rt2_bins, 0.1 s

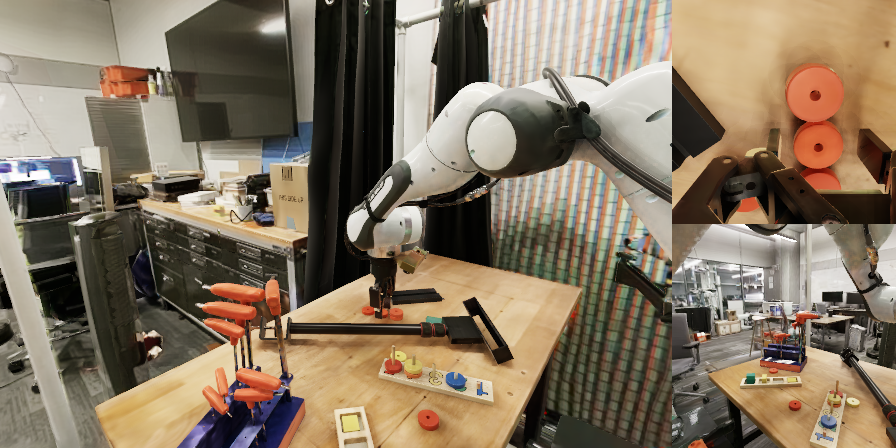R 635 -217 15, -2 0 -100, -29 96 1, 55. Camera 135 456 475, 69 -68 -24, -71 -70 -3

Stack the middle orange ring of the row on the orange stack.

0 128 128 128 128 128 128 82
